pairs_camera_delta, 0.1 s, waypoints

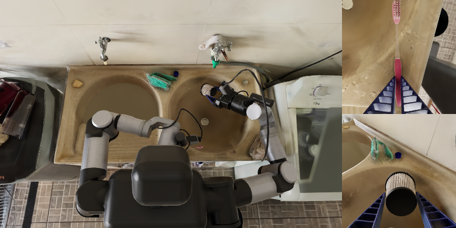R 208 -118 1109, -66 -42 62, 66 -71 23, 59. L 40 189 1087, 22 37 90, 21 89 -41, 11. Camera 1128, 1 -30 -95

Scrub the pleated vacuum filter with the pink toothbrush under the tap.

R: position x=+0 y=+0 z=+1 rotation rx=-0.2 ry=+0.0 rz=-0.3 grip=-19 | L: position x=+8 y=-39 z=-17 rotation rx=+0.3 ry=+0.2 rz=+0.0 grip=-11
